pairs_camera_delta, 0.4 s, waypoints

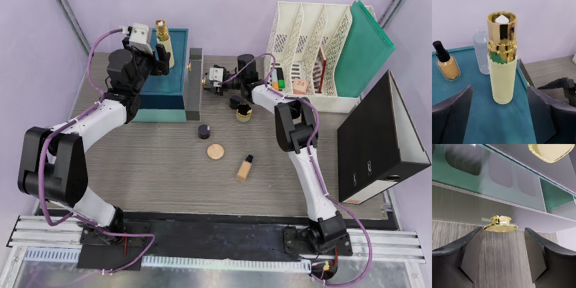R -35 -247 1029, -94 -12 33, 9 -99 -12, 55. L -182 -286 803, 26 -85 47, 97 24 -11, 66. Camera 834, 1 -48 -88

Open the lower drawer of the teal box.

R: position x=+13 y=+1 z=-9 rotation rx=+0.0 ry=+0.7 rz=-0.8 grip=+3 | L: position x=-12 y=+6 z=-3 rotation rx=-0.6 ry=+1.2 rz=+0.3 grip=+1
